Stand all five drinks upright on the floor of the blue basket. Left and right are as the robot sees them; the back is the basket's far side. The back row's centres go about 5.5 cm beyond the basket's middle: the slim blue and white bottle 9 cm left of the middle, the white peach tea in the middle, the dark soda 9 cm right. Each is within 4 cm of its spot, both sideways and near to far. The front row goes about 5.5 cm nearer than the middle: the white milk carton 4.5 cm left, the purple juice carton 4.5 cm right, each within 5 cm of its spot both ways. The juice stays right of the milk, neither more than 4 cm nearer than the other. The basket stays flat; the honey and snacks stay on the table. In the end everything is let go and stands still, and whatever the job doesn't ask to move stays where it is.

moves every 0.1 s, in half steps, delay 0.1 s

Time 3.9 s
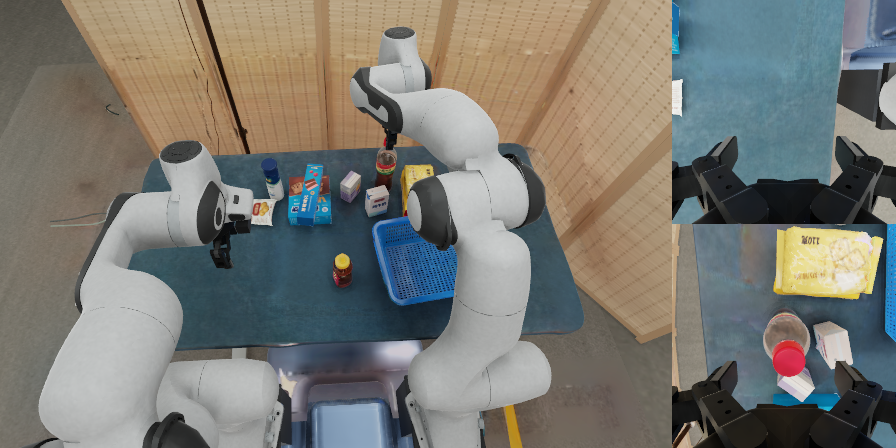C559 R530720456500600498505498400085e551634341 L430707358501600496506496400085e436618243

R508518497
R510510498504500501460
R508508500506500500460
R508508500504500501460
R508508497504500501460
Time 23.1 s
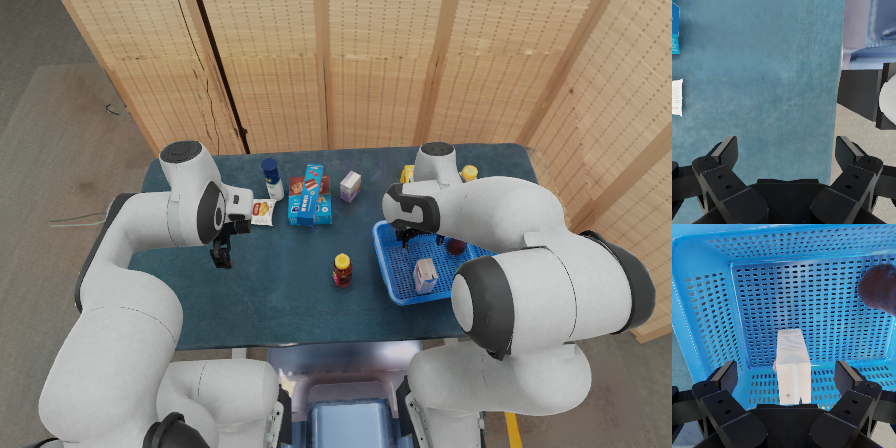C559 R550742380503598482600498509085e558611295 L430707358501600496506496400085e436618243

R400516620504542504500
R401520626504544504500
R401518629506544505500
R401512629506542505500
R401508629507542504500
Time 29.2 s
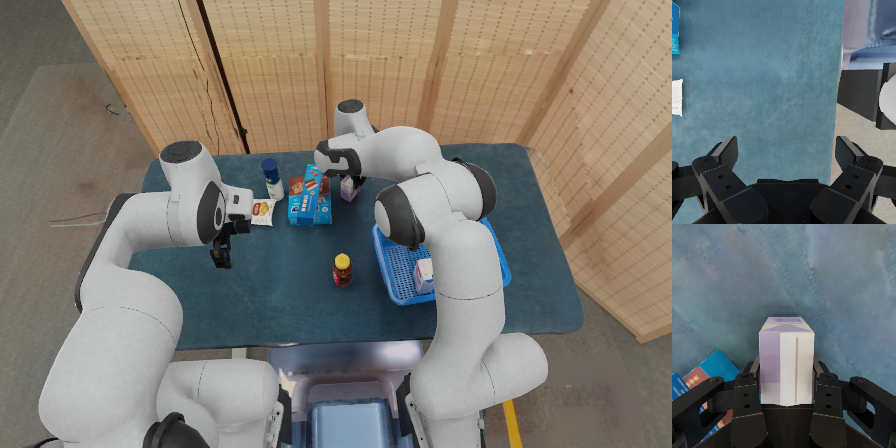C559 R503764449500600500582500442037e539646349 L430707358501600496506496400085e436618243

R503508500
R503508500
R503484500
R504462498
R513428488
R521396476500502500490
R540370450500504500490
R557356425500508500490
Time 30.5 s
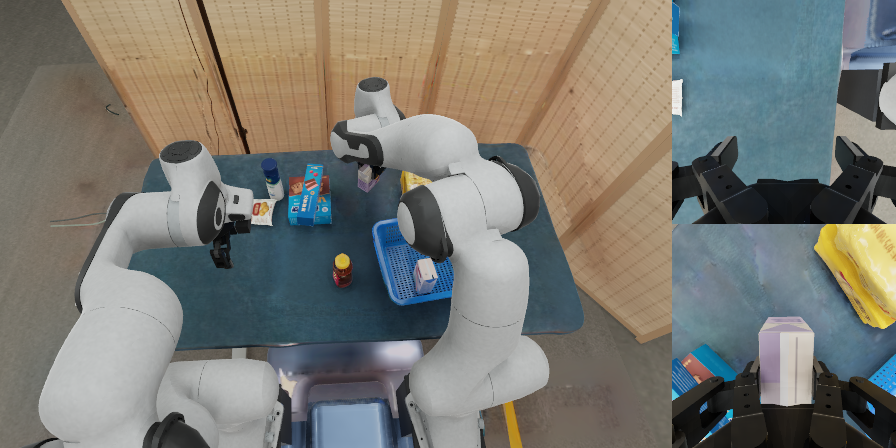C559 R519739439501600501577499436037e547628333 L430707358501600496506496400085e436618243

R611410328499522504490
R607410330500522506490
R604412330499522507490
R602414329500524508490
R598416330500522508490
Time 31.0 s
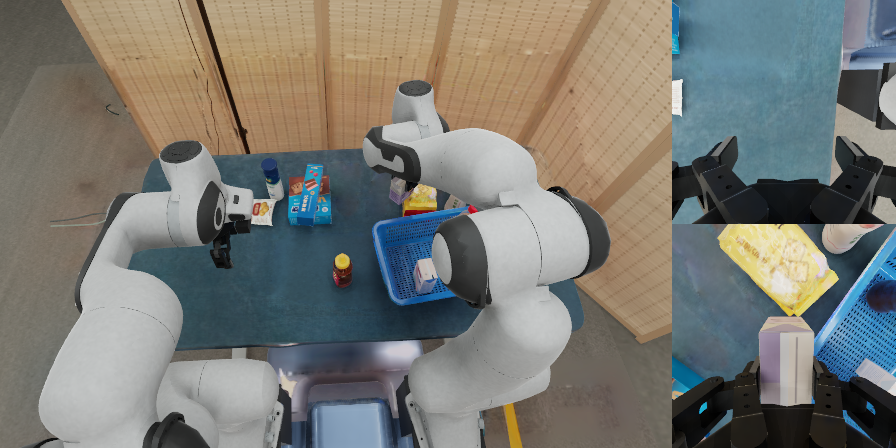C559 R541724417503600500568498427038e555615308 L430707358501600496506496400085e436618243

R597418332502522507490
R596420333502520507490
R594426335502520507490
R597432337503518505490
R588454348503514505490
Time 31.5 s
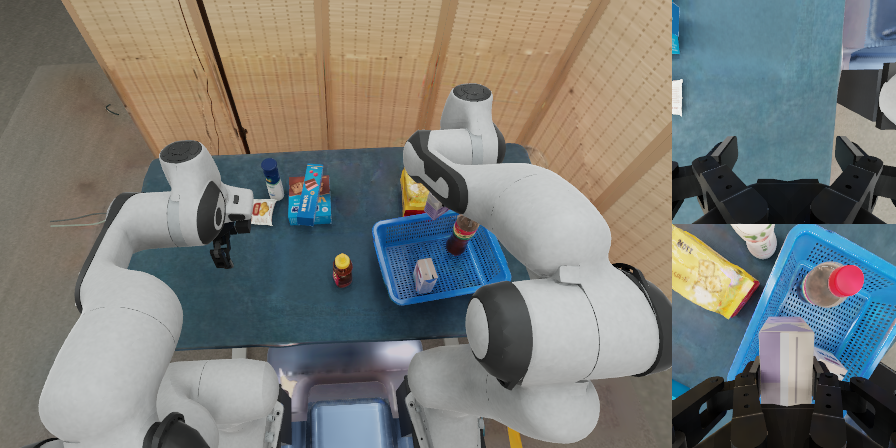C559 R564708392502600498555497417038e561611279 L430707358501600496506496400085e436618243

R577474360504512504490
R554512382503508505490
R537542402503504505490
R516586425503498505490
R503620446503496505490
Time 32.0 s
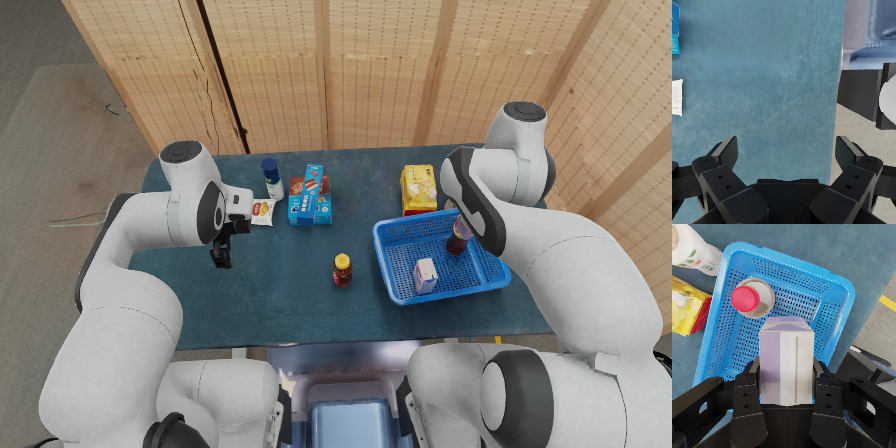C559 R578706377502600499547498412038e562614263 L430707358501600496506496400085e436618243

R492654461503494505490
R488676468502494504490
R489688474500494506490
R490692478499494504490
R492676479499494504490
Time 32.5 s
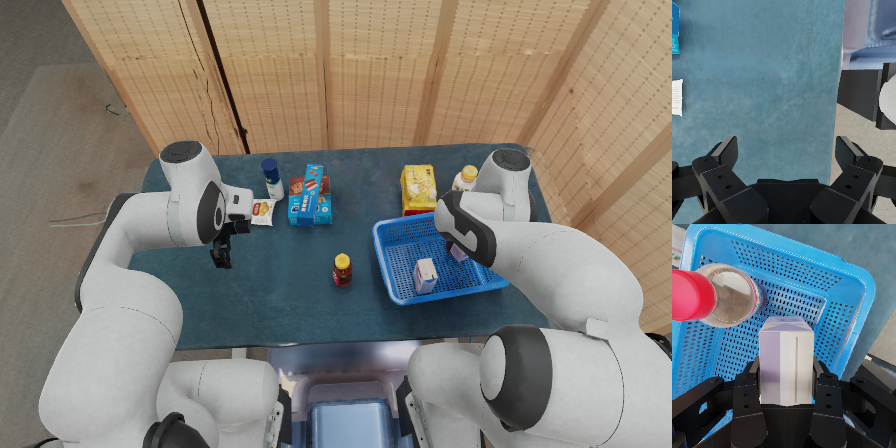C559 R578732373502600501547500412038e563612270 L430707358501600496506496400085e436618243

R493658481497494503490
R490618481499496504490
R488584484499496504490
R485544484500498506490
R484516488502498507490
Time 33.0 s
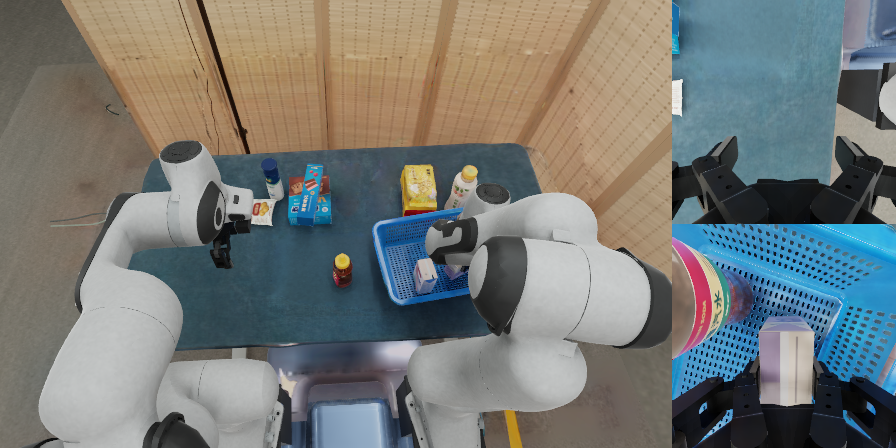C559 R579759372503600498548497412038e564611295 L430707358501600496506496400085e436618243

R484498491505498507490
R484490491505498507490
R484502488505500507490
R482512487505500507490
R484518485503500505490
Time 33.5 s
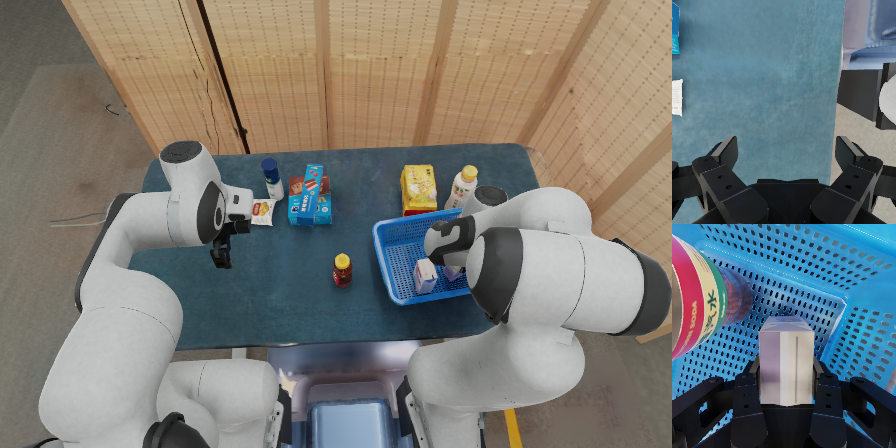C559 R579760373502600499549498413038e564612299 L430707358501600496506496400085e436618243

R486526482
R488522481
R489518482
R489510482
R489506485
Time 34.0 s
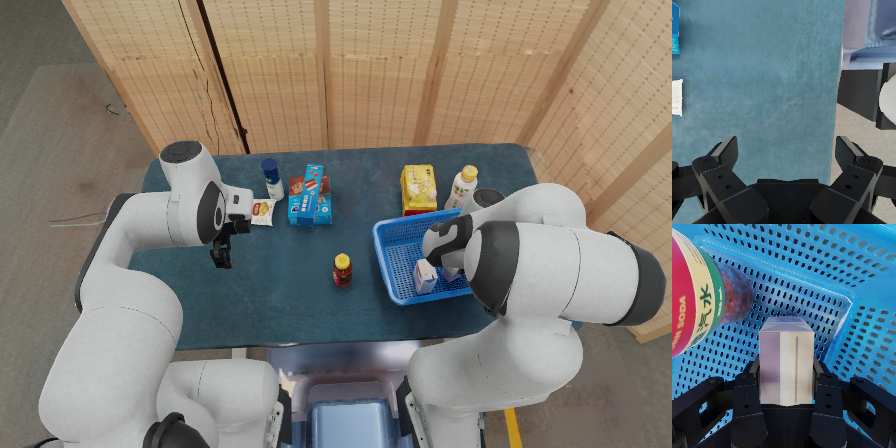C559 R579763373502600499549498413038e564612301 L430707358501600496506496400085e436618243

R489504485
R489502485
R491502486
R492502488
R492502488
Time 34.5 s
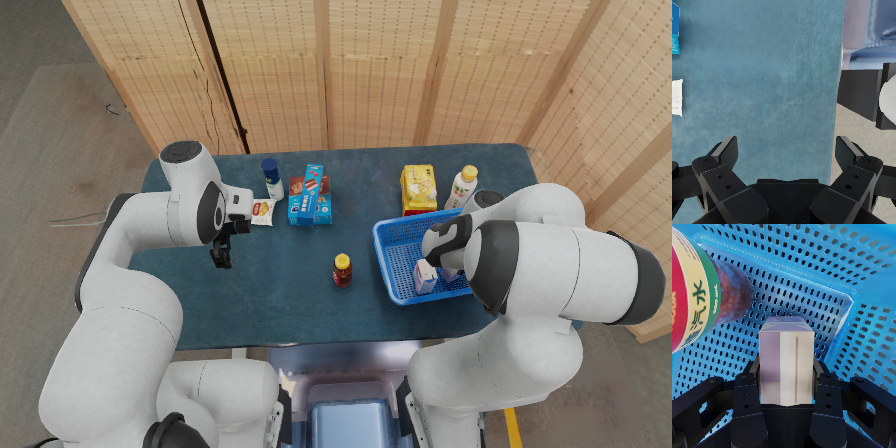C559 R578763372501600500549499413038e564612301 L430707358501600496506496400085e436618243

R492502488
R492502488
R492498488501500501518
R492496488501500501518
R492474488501500501518
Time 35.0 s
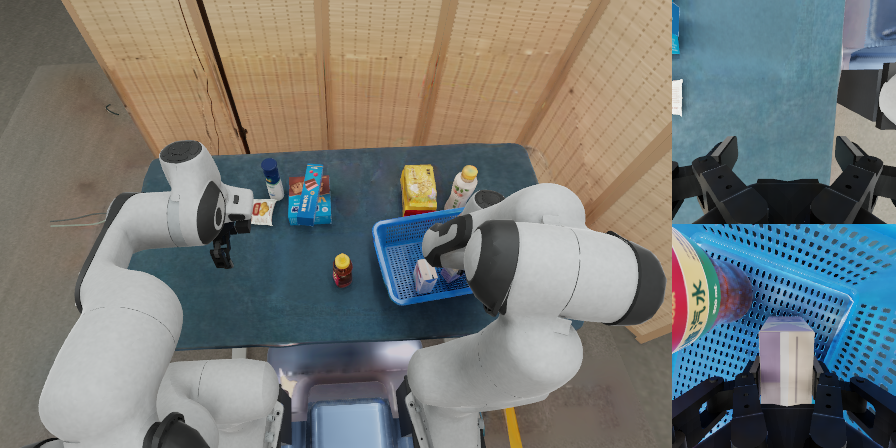C559 R578763372501600500549500413041e564612300 L430707358501600496506496400085e436618243

R492454488500500503511
R492404488500500503530
R494358486499500501530
R498320487500500500527
R504298490503500497515
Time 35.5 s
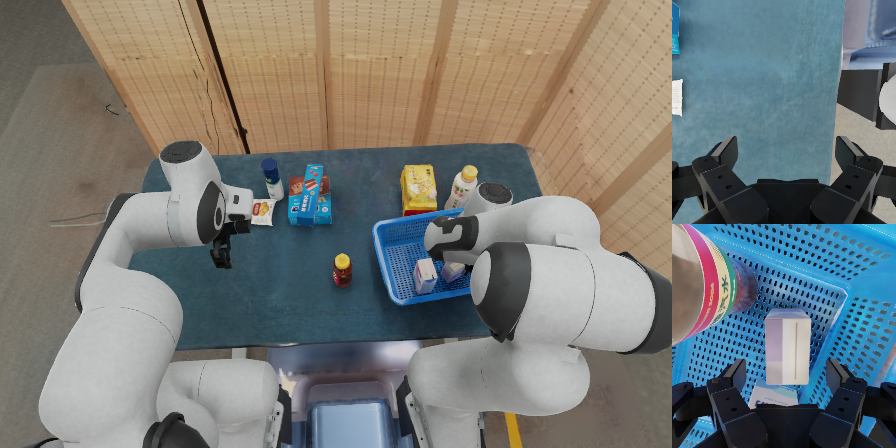C559 R577753372498600499549500413076e564611290 L430707358501600496506496400085e436618243

R511310491503502494500
R518332495502504491500
R526364510499504489500
R531388525497506489500
R537414549494506489500
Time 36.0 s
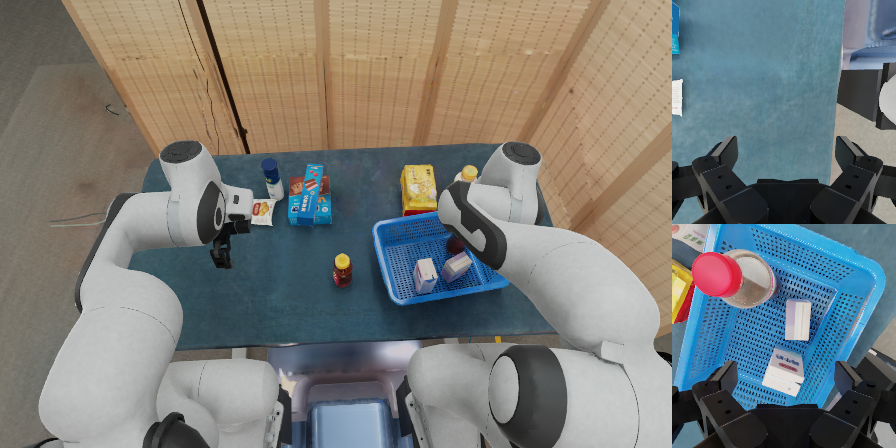C559 R575721375495600503552506415085e564614263 L430707358501600496506496400085e436618243

R541430569491504489500
R541452598491502489500
R542470624490500491500
R542494651488498492500
R543514668486498495500
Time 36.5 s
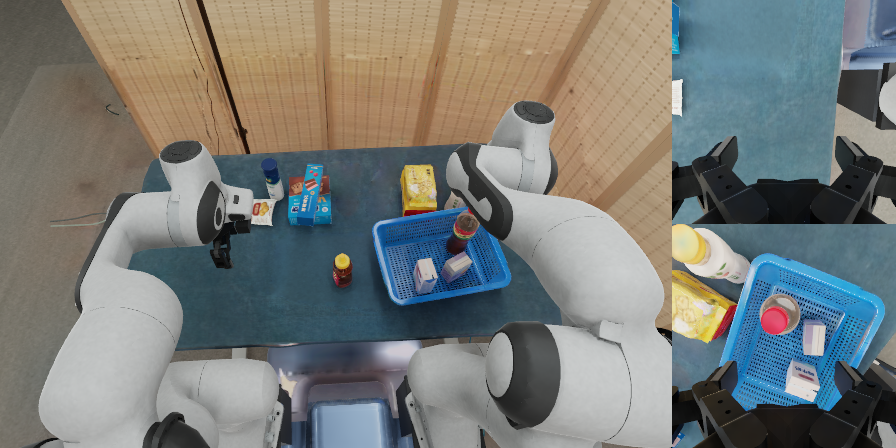C559 R580707392498600506552506415085e564612276 L430707358501600496506496400085e436618243

R544530679487496496500
R546542686487496496500
R543546670490496496500
R541548655491498498500
R532544612494498497500
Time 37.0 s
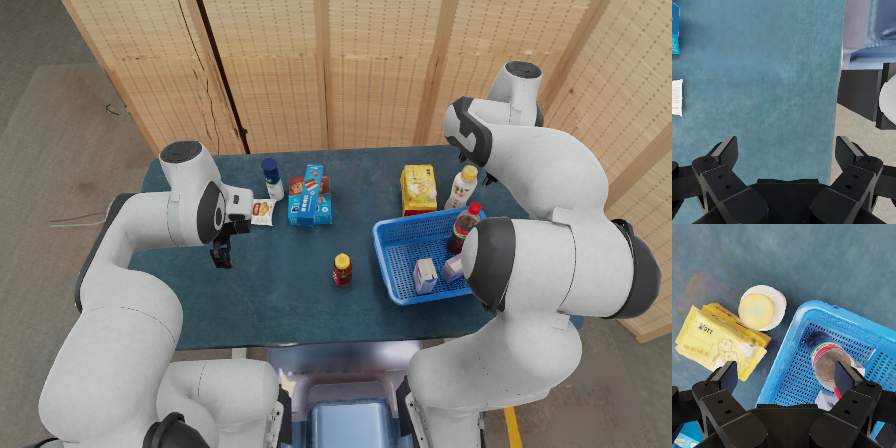C559 R586713420499600503554503416085e563613305 L430707358501600496506496400085e436618243

R525536574494500497500
R518520537
R515504516
R512492505
R511490499
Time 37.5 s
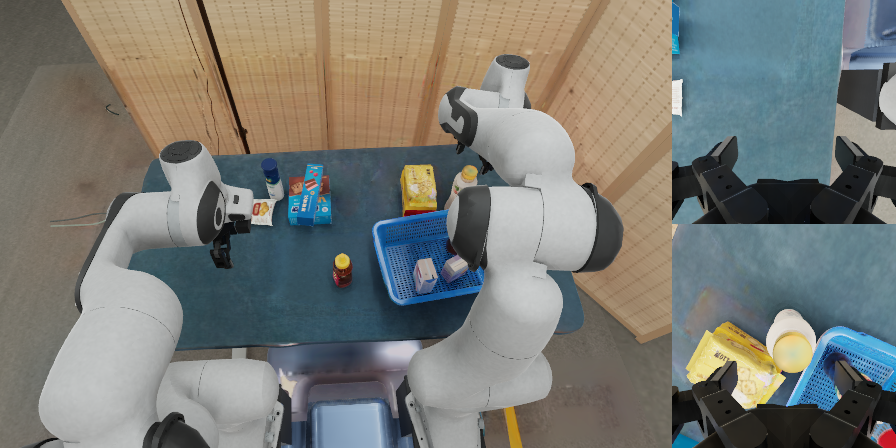C559 R588719432500600501555501417085e563619320 L430707358501600496506496400085e436618243

R510490498
R511492497
R510494495
R507496495
R505498497
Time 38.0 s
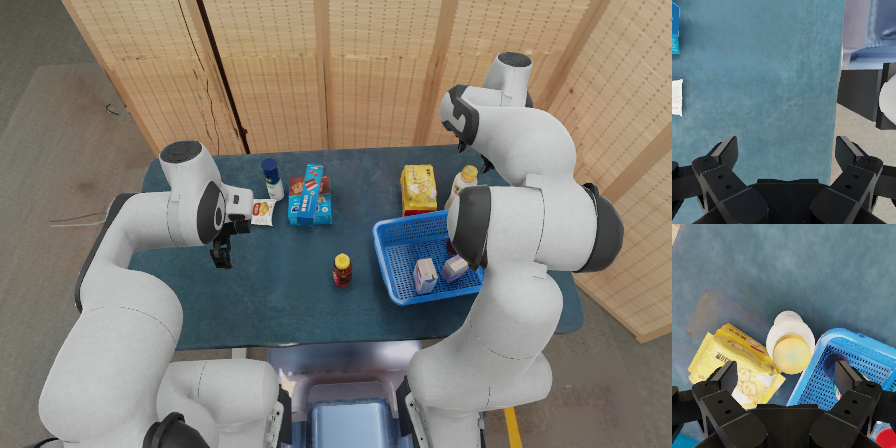C559 R589718432500600501555500416085e563619320 L430707358501600496506496400085e436618243

hold
hold
R496502502
R496502502
R497502500
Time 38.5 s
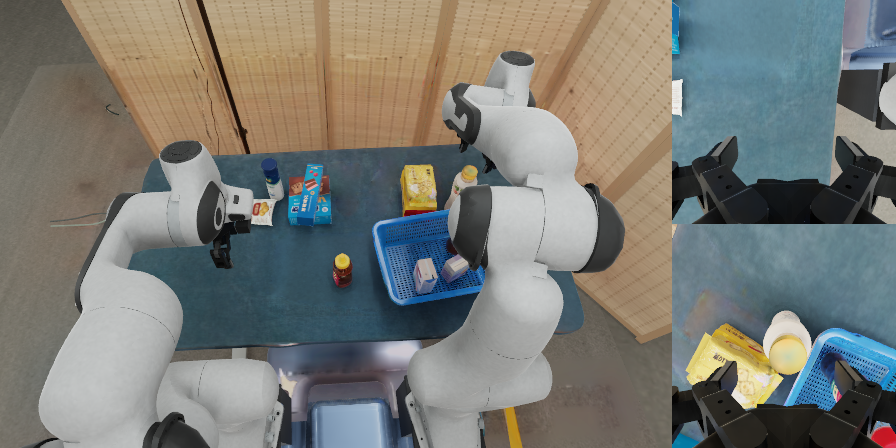C559 R589718432500600500555500416085e563619320 L430707358501600496506496400085e436618243

R499502501
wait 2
R501522499
R500542494
R500560494
R500570494
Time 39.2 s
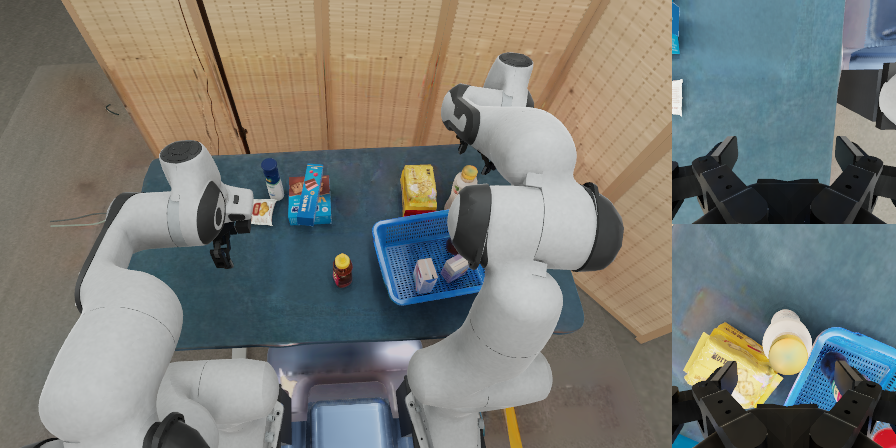C559 R589720431500600499555499416085e563619321 L430707358501600496506496400085e436618243

R500564494
R500554494
R498532496
R498514496
R497506497506498500460
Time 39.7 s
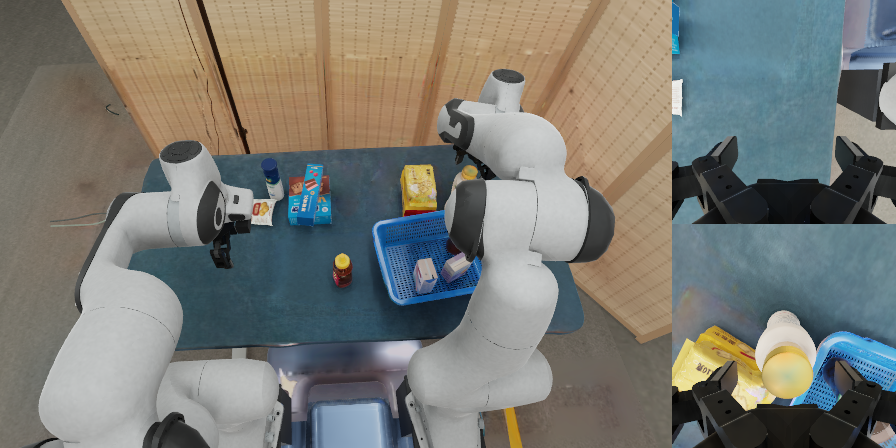C559 R589730431500600498554498416085e563621325 L430707358501600496506496400085e436618243

R497504497506498500460
R498504496506498500460
R498504496504498501460
R498504496504500501460
R498504496506500500460
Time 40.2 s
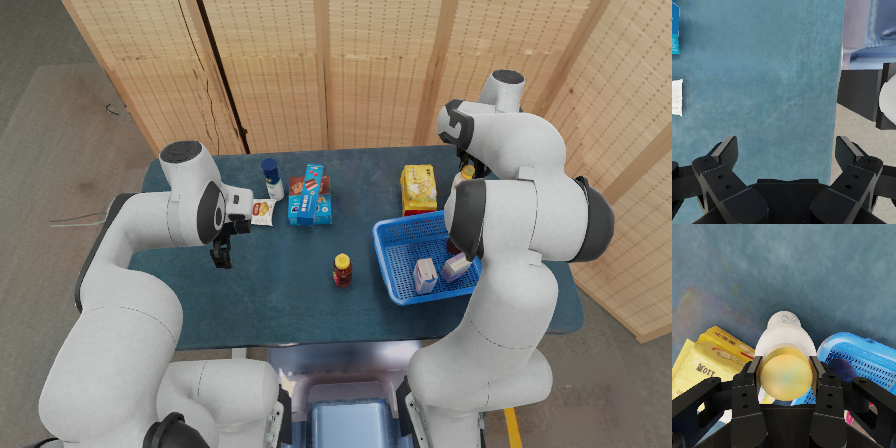C559 R589730431500600498554499416040e563621325 L430707358501600496506496400085e436618243

R497504495504500498460
R497504495504498498460
R497504495
R497504495
R497504497
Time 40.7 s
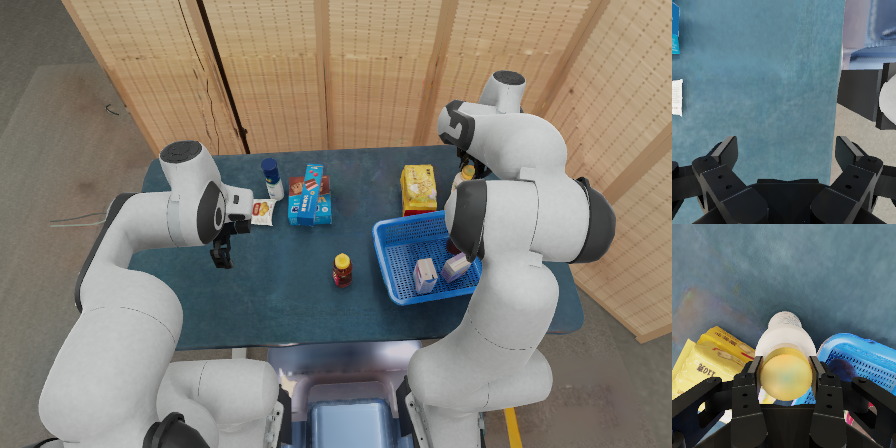C559 R589730431500600499555499416040e563621325 L430707358501600496506496400085e436618243

R497504497
R497504497
R497504497
R497482497
R497462500
R497414506
R496366510
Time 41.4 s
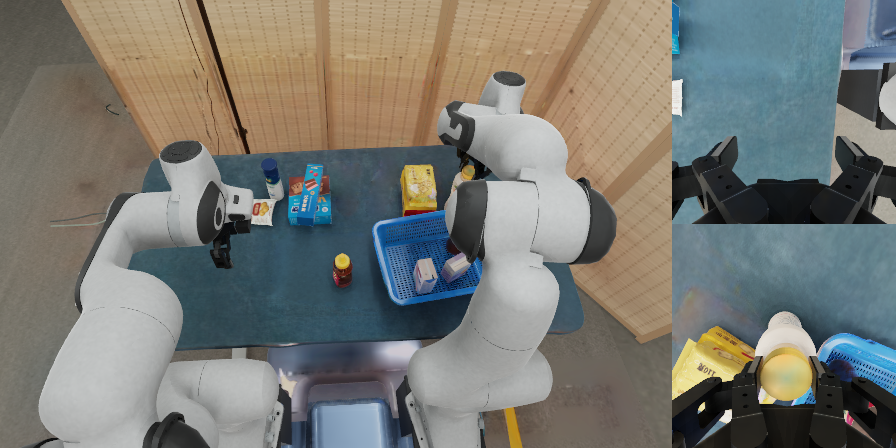C559 R589730431500600500555500416040e563620323 L430707358501600496506496400085e436618243

R499320510
R503292505
R499304499500504497490
R491330492500506494490
R461376481498514493490
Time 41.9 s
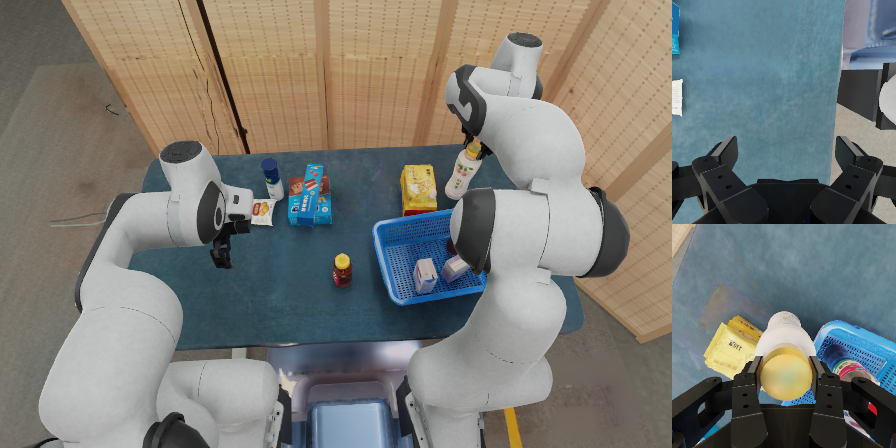C559 R587705433497600501556503417040e563617317 L430707358501600496506496400085e436618243

R429414471497522492490
R399442447494530492490
R381458426494534492490
R395464390497536492490
R416464360498538493490
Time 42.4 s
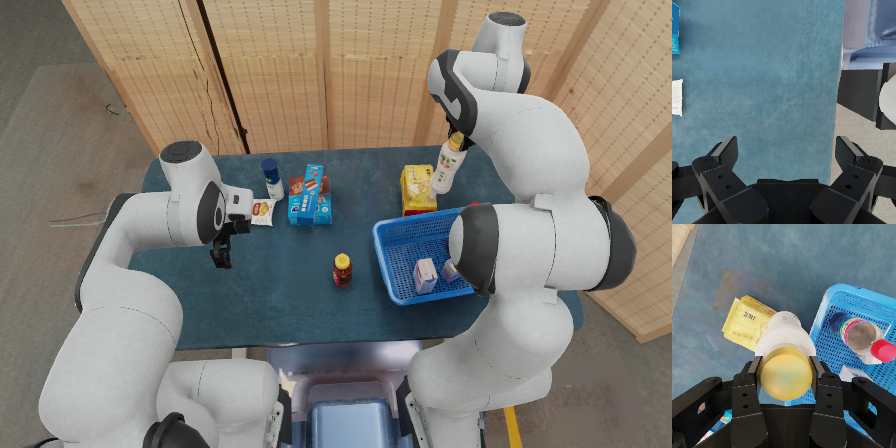C559 R567695427496600499543501410040e561614307 L430707358501600496506496400085e436618243

R457468338500538492490
R489474329502536491490
R513494345504532493490
R524512366507528493490
R527536401507524493490
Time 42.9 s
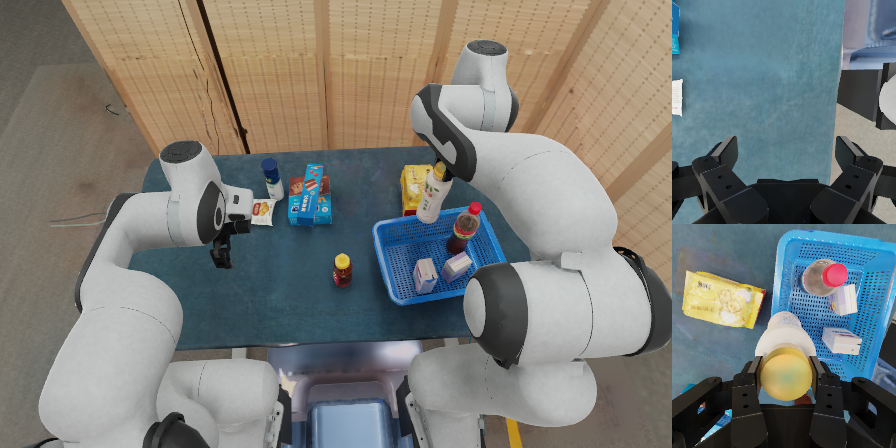C559 R560695403497600497527498404040e561611288 L430707358501600496506496400085e436618243

R529554429507520493490
R526582459505514491490
R523602477504512493490
R519606490504508493490
R517602499501508493490
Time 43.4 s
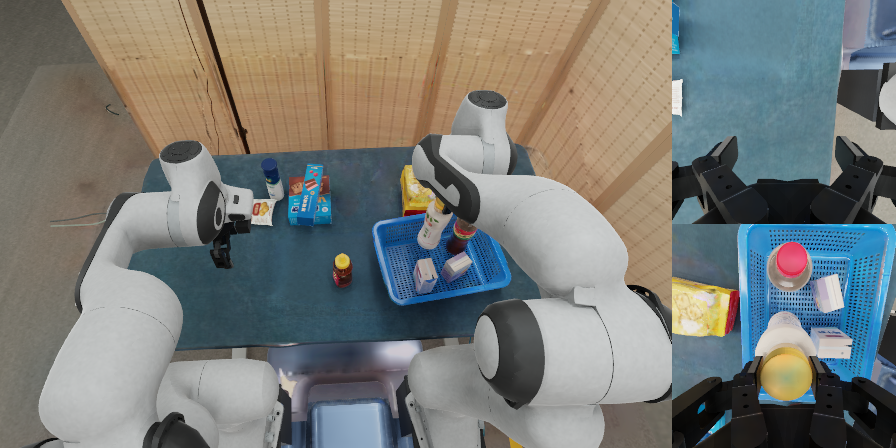C559 R561715390497600499520500402040e562611279 L430707358501600496506496400085e436618243

R517576508501506493490
R518550513501506493490
R518518516503506494490
R517494517503506494490
R515480516503506494490
